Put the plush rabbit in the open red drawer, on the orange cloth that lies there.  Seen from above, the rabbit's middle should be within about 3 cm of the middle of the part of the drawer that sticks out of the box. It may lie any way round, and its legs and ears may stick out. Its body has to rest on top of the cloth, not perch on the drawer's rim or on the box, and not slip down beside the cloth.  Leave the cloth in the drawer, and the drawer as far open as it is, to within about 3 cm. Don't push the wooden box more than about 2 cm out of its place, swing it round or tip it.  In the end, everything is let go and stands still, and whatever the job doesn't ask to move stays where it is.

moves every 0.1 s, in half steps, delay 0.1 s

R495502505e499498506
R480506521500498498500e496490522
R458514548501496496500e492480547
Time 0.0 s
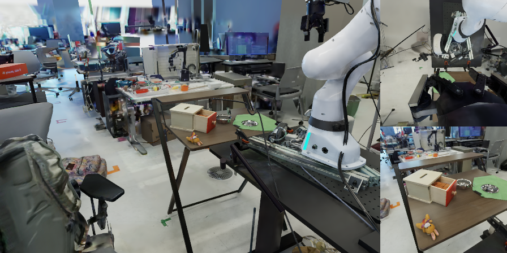C521 R636524553500598478412490454088e642459450

R424526579501494492500e485470579
R389540605502494490500e471460613
R354554624500494490500e454456644
R320572632500492488500e433458669
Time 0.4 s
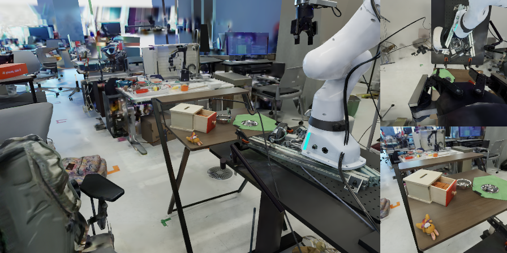C521 R623529564504598481414494450088e639456460

R290592631500490488500e411468686
R261616621500488488500e387482694
R324588586497492491500e407492647
R308606570497492491500e393508643
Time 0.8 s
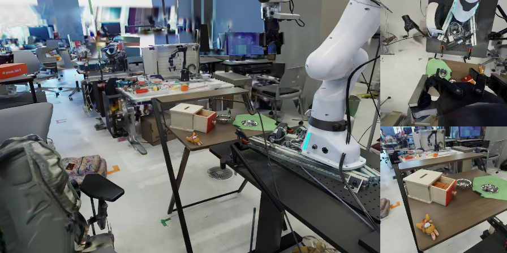C521 R595542578511598483417499444088e631452479

R285626552499492496500e378526638
R242658528500490498500e356544638
R301626514498492498500e385540605
R295648490498492498500e370556598
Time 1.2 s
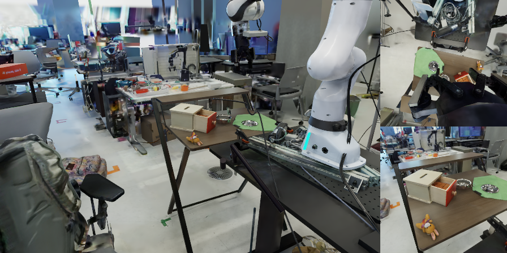C521 R559565582515598484422502437088e612455498

R292662470498492500500e360570584
R277684439498492502500e348586574
R334640450e383572556
R343648433498496500500e383580546
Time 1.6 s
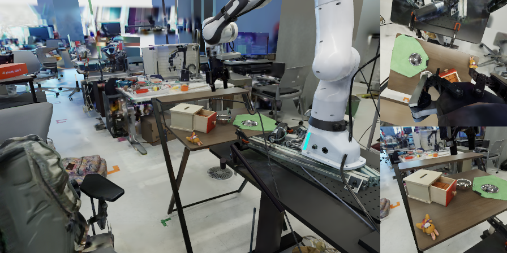C521 R533586574516597485426502433088e596463508

R354646425498498502500e389586534
R359648410496500501500e391590524
R372642404e398590516
R398620416496500501500e416580508
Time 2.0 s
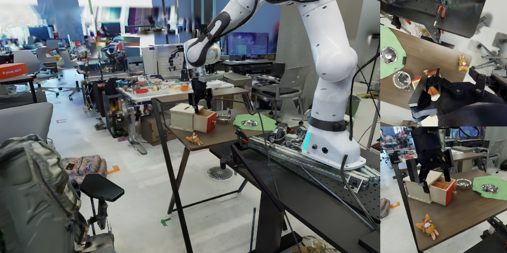C521 R511611558517597484429501430088e579475512

R428584447e440560506
R455542480e468536507
R473512502
R480496511499506504500
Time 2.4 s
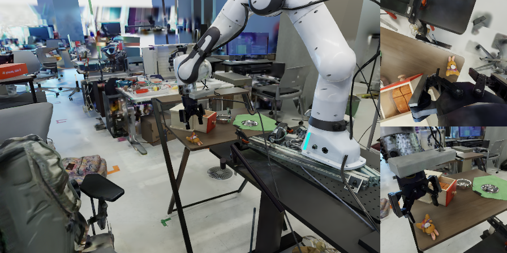C521 R504622550518597483430501429088e571482513

R484492510500506502500
R489496506498506502500
R491496505
R493498503
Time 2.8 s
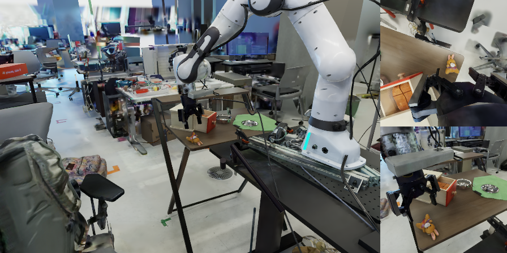C521 R503622551517597483429500430088e571482513

R496500501
hold
R499502494
R501500494
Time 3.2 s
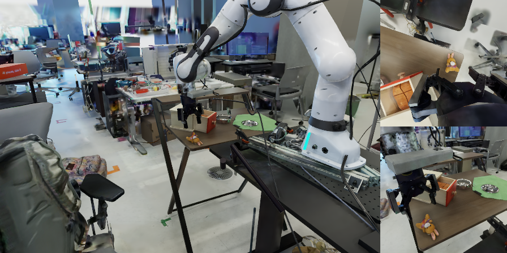C521 R502622552516597483428500431088e571483513

R501500496
hold
hold
hold
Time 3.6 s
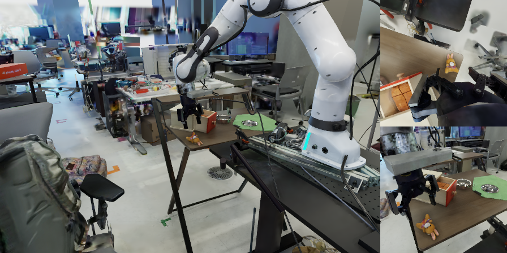C521 R502622551517597482428499431088e570483514

hold
hold
R503522494502500500484
R506544491502500500484
R503544492502500500486
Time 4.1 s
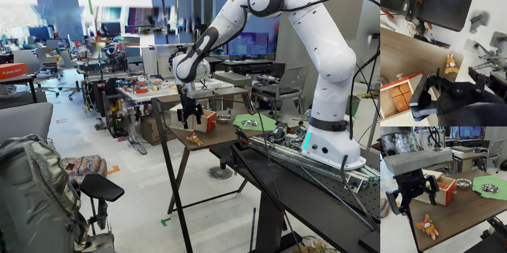C521 R502622551517597481428500431081e570484514

R503552494
R501552496
R498548498503502505500
R498544498503502505500
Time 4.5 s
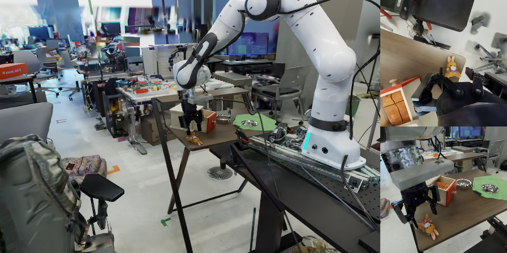C521 R504629549519596481428500431072e568487515

R496530501503502505500
R496526501505502505500
R493522503505500505500
R493522503505500505500
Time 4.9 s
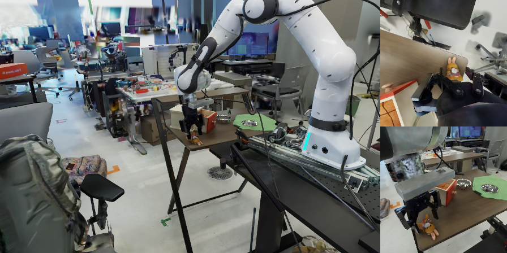C521 R505634549519596480427500431072e567489516

R496522501505500505500
R496524501505500505500
R496524501505500505500
R496518501503500505500
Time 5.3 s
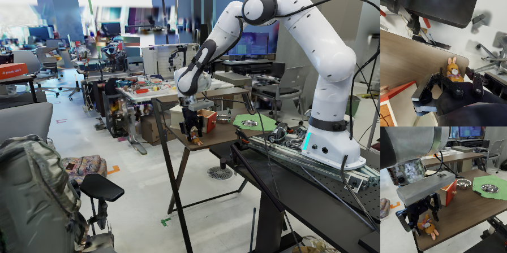C521 R505636548518596480427500431072e566490516

R495512503503500505500
R493508505505500505500
R493504505505500505500
R493504505505500505500
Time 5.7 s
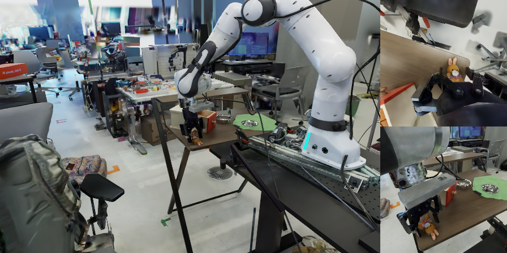C521 R505638548518596480427500431072e566491516

R498504502
hold
R505502497
R505500497
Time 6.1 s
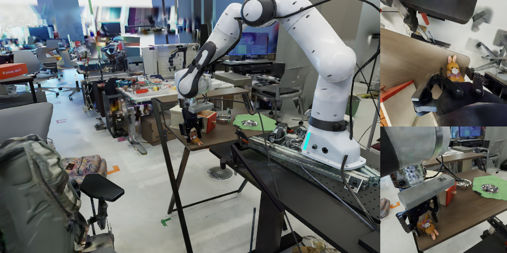C521 R504639549516597482427499431072e566491516

R505498497
R502496498
R502496500
R504496503
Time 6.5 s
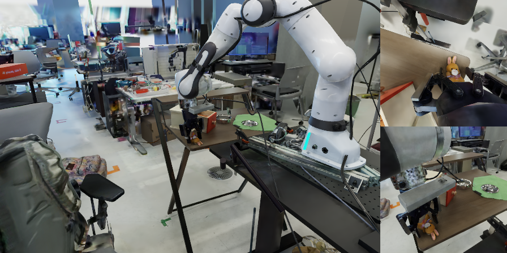C521 R504639548516597482427499431072e565491516

R504496503
R504496503
R502496502
R502496500
R502496500
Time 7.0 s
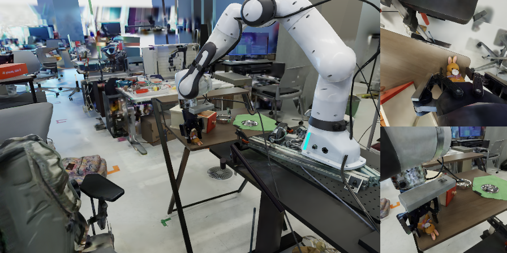C521 R504639549516597482427500431072e565491516

R502496498
hold
hold
hold
hold
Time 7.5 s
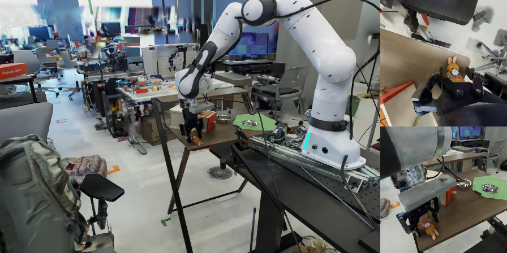C521 R504638548516597483427500431072e566491516

hold
R500500502500500500460
R500500502500500500460
R500500502500500500460
R498500500500500500460
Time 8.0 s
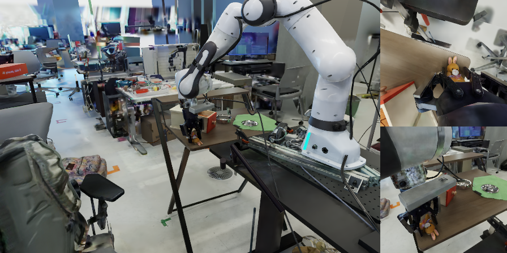C521 R505638548516597483427500431055e566490516

R498500500498500500460
R498500500498500500460
R498500500498500500465
R498500500498500500466
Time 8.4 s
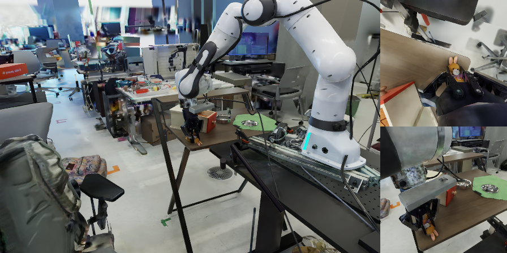C521 R505638549516597483427500431034e566490516

R498500500498500500466
R498500500498500500466
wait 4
R495474507
R491450515
R493428527502514502490
R495414540503528505490
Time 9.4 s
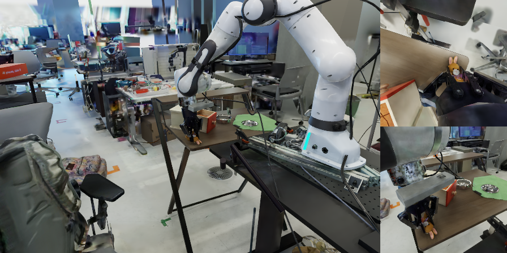C521 R503634550516597482426499432034e567489516

R503412545503540505490
R509416546503548505490
R513422545505552505490
R517426543505554505490
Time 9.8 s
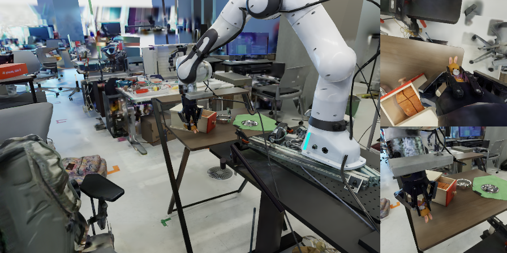C521 R501623557509598481416498447034e571484515

R523434544505554505490
R529438547505556505490
R536448555505556505490
R541456559505556505490
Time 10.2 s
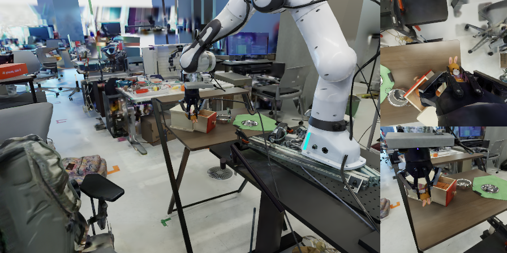C521 R502612566501598482404496471034e576479515

R546466564505556507490
R548476567507556507490
R549486569509556508490
R551492569509556508490
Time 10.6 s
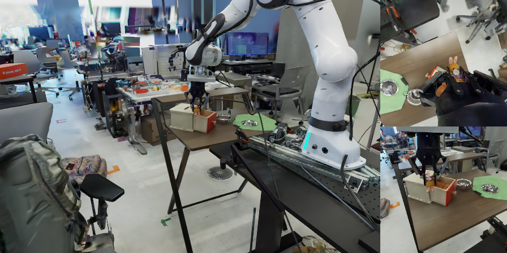C521 R508607576494598483400493497034e580475516

R537498547507542505490
R536502542507538505490
R532502538507536505490
R534504538507536505490
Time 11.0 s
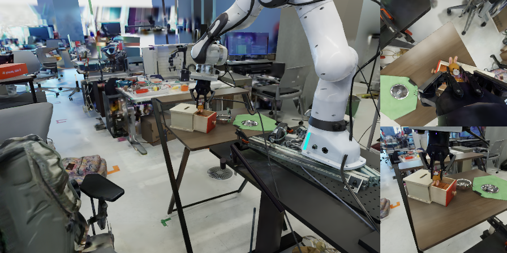C521 R513606585488598487402490518033e583474517

R528502529508526503490
R526502525508524503490
R523502522506522503490
R523502520506522503490
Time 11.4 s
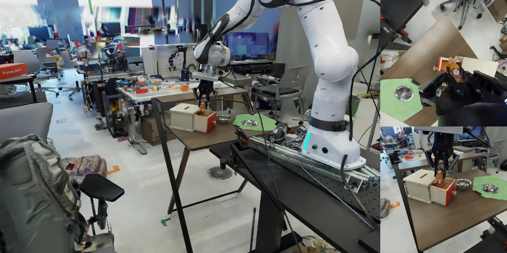C521 R516607590485598490406488531033e583474518

R523502520506520503490
R523502520506518501490
R523502520506518501490
R521502518506518501490
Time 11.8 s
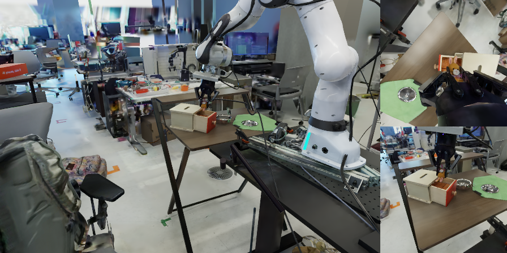C521 R518607592483598491408488537033e584474518

R520504515506516503490
R516504511506512501490
R513502508506508501490
R512502504506506501490
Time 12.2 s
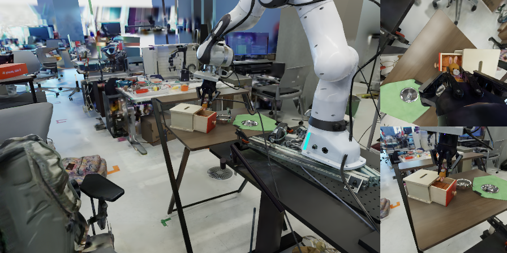C521 R519607594482598493410487542033e584474519

R510502504506506501490
R510502504506506501490
R510502502506506501490
R510500500
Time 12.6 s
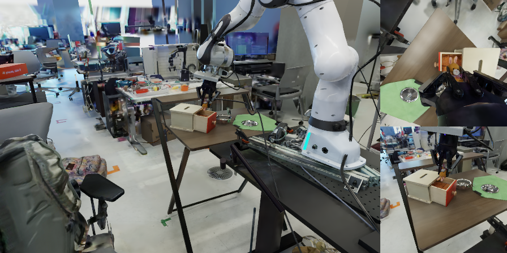C521 R520607595482598494411486543033e584474519

R507498497
R503496496
R498496498
hold
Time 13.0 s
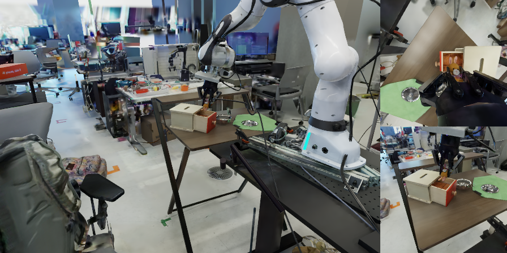C521 R521607594482598496412485544033e585473518

hold
hold
R500504502
R500504502
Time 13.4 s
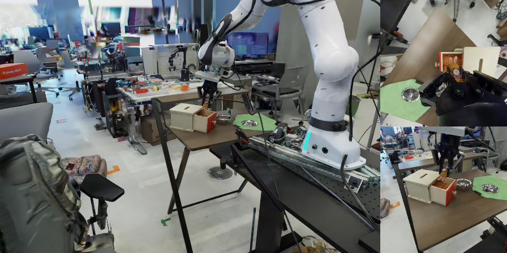C521 R520607594481598496412485544033e585473518

R500504502
R500504502
R500504502
R500504502
R500504502
R500504502
R500504502
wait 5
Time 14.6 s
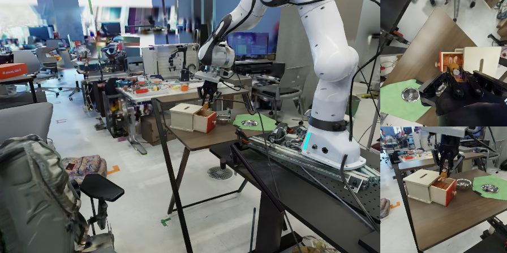C521 R520607594482598496412485544033e585474518

hold
R496516501
R492532499500502500490
R492534499
R492538501
R491536505
R489532506498504502490
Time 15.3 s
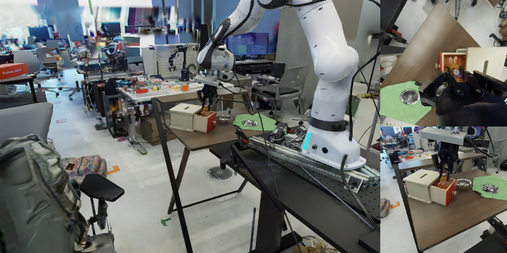C521 R520612593483598496411486544033e583476519

R489526508498506502490
R489522508
R489520508
R489520506
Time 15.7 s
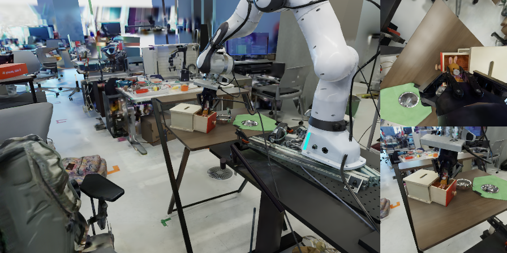C521 R520617593484599496412487545033e581478521

R489520506
R489516506
R491510507
R490506509
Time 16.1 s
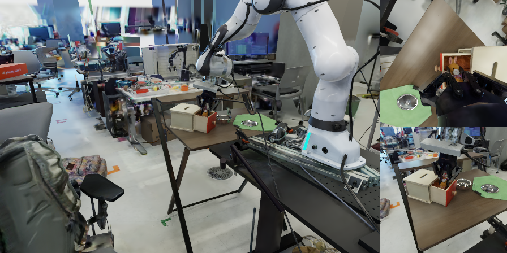C521 R520619593484599496412487545032e580480521

R491502507
R493500507
R493498505
R493498505
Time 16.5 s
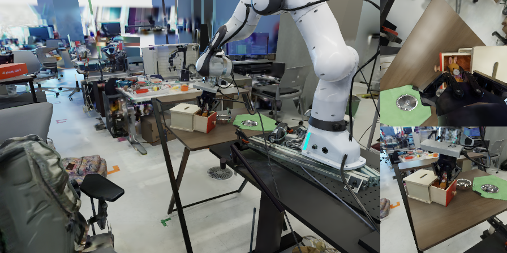C521 R519620594484599496412487546032e580480522

R495500505
R495500503
hold
hold
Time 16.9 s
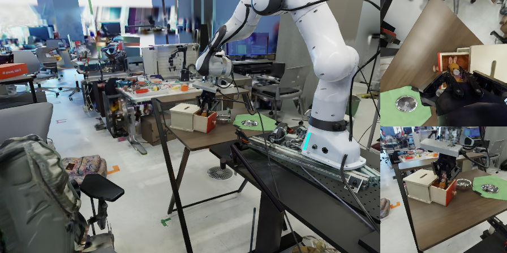C521 R519619595482598496413486547032e580480522

hold
hold
hold
hold
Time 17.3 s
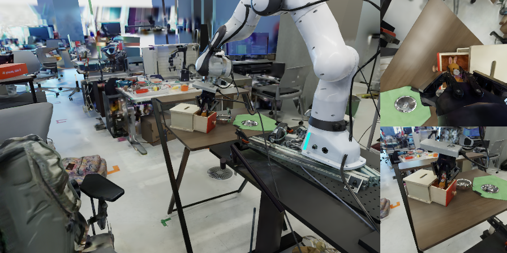C521 R518620595482598496413486547032e580481522

hold
hold
hold
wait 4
R502500498500500500514
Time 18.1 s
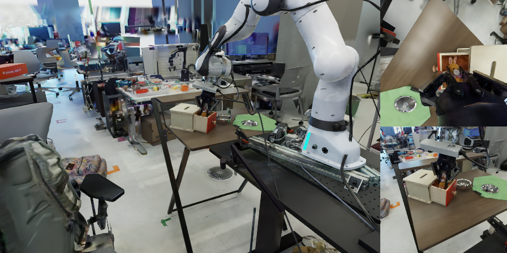C521 R518620594482598496412486546032e580481522

R502498498500500500513
R502498500500500500513
R502498500500500500508
hold
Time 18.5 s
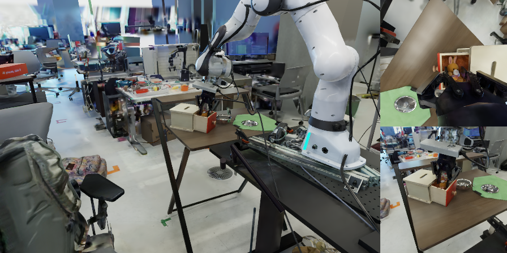C521 R518620594482598496413486546045e580481522

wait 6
R502484498
R505470497
R509444495
R511422492
R518402487
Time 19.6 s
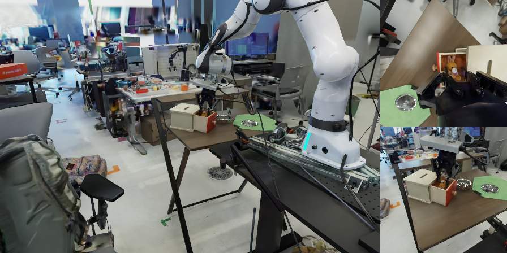C521 R518616595481598495413485547045e581479521

R523390482
R526396478
R526404476
R526426476501502494540
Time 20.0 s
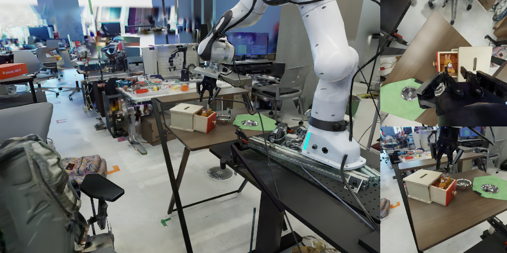C521 R519598595479598495412484545045e587471516

R524444478501504494540
R521470481503504492540
R517488485503504492532
R514502486503504492523
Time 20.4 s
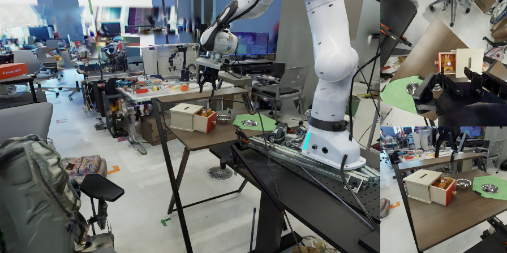C521 R521590594479598494412483545070e591467513

R512506490501504492514
R511506492503504492505
R509504493503504492500
R507504493503504494500
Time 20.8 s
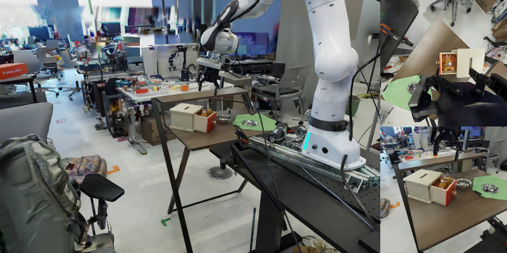C521 R521591593480598495412485545088e592466512

R503500496
hold
R501498504
R501500504
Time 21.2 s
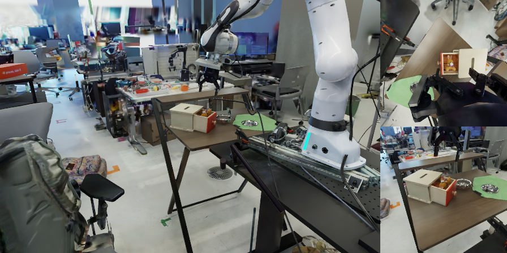C521 R522591592483598495412487546088e592466511

R499500504
R497502504
R498502502
hold
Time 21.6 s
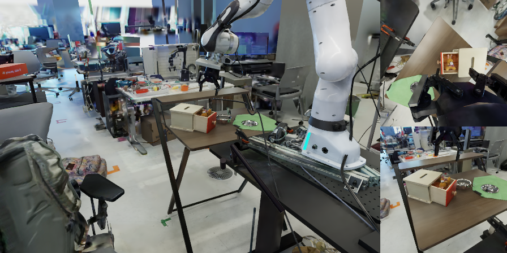C521 R522591592482598496412486546088e592466511

hold
hold
hold
hold
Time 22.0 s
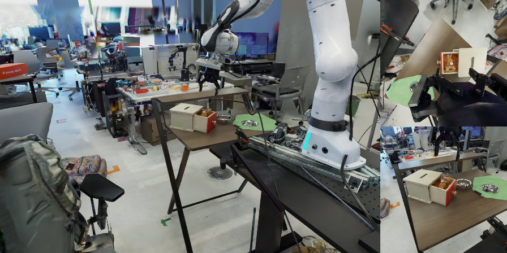C521 R522591592482598496412486546088e592466511

hold
hold
hold
hold
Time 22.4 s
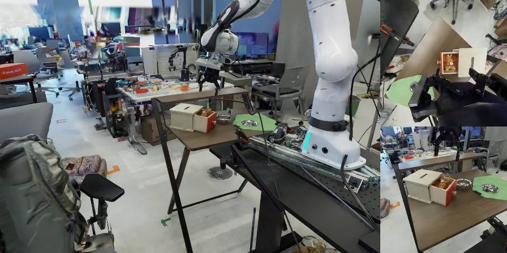C521 R522591592482598496412486546088e592466511

hold
hold
hold
hold
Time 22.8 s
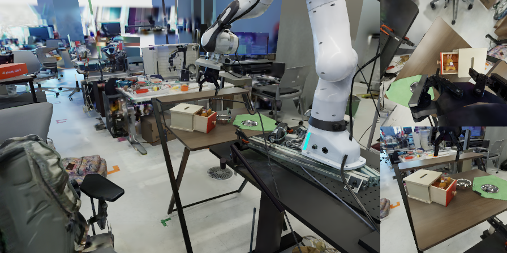C521 R522591592482598496412486546088e592466511

hold
hold
hold
hold
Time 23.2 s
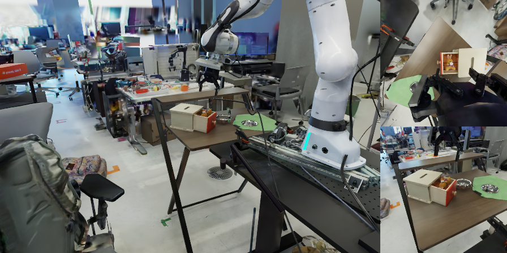C521 R522591592482598496412486546088e592466511

done
